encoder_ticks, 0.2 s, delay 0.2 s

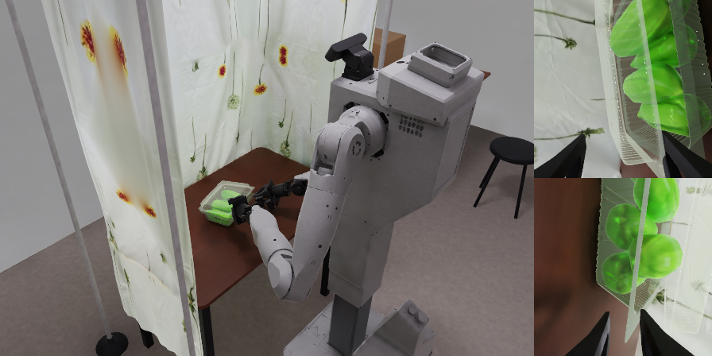R joints -5 -26 45 93 66 -12 13, 535 10 63, 77 46 -43, 37 22 90, 23. L joints -11 36 -28 -106 -58 18 7, 520 173 116, 91 -23 -34, -34 4 -94, 57. Torso joints -228. Base. Head 0 60. Camera -631 1220 1317, 56 -61 -56, -74 -67 0
1995,1751,2562,3110,2797,1915,2199,23,1925,2455,1734,845,1385,2258,2127,57,-228,0,0,2048,2048,2736

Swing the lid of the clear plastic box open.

1977,1772,2564,3077,2798,1921,2192,23,1925,2457,1753,825,1414,2254,2141,58,-228,0,0,2048,2048,2736
